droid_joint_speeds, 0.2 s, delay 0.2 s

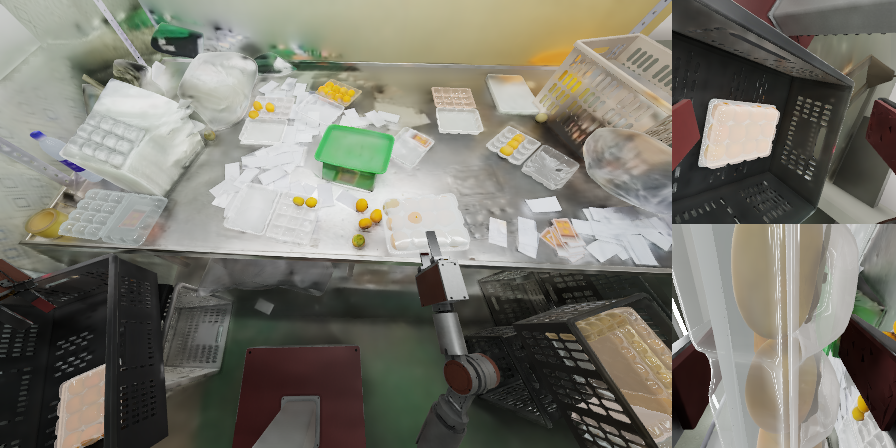R joints 98 -88 -68 -117 39 40 59, 551 -416 234, 100 3 3, 3 1 -100, 53. L joints -138 -45 114 -65 -90 134 27, 398 591 167, -52 -50 -70, -51 -48 72, 84. Camera 333 -175 764, 46 -1 -89, -2 -100 0

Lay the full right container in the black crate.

[0.33, -0.15, -0.34, 0.37, -0.40, -0.03, 0.37, 0.85, 0.00, 0.00, 0.00, 0.00, 0.00, 0.00, 0.00, 0.00]
